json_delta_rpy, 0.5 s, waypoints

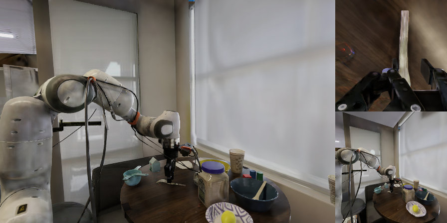R 522 163 30, -3 0 -100, -67 -74 2, 39. Camera 165 -555 427, 44 90 -7, 90 -44 -2

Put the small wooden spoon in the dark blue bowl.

{"arm": {"position": {"x": 8.9, "y": 0.1, "z": -16.0}, "rotation": {"roll": -0.1, "pitch": -1.4, "yaw": 0.0}, "grip": 0.46}}
